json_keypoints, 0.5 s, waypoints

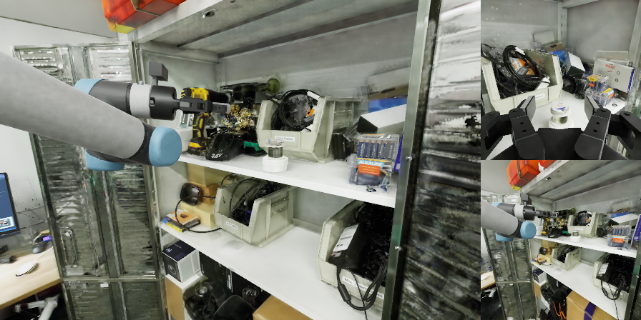R 682 77 474, 71 -69 -12, -69 -72 1, 61. Camera 254 -301 473, 77 60 -21, 60 -80 -3
{"arm": {"points": [596.7, 160.2, 488.2, 710.5, 106.6, 473.6, 654.1, 48.1, 474.2]}}

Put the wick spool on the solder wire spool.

{"arm": {"points": [594.3, 160.3, 490.9, 708.1, 106.6, 476.6, 651.7, 48.2, 476.9]}}
